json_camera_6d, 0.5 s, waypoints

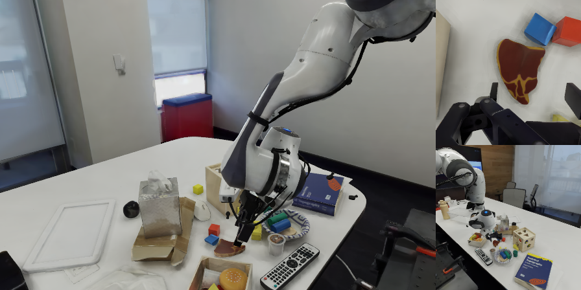R 56 257 843, -31 84 44, 11 -43 90, 75. Camera 599, -2 -93 -36
{"arm": {"position": [0.056, 0.257, 0.843], "rotation": [-0.943, -0.329, -0.043, 0.108, -0.428, 0.897], "gripper": 0.075}}

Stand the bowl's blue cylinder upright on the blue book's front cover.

{"arm": {"position": [0.113, 0.228, 0.852], "rotation": [-0.984, 0.050, -0.170, -0.174, -0.437, 0.882], "gripper": 0.073}}
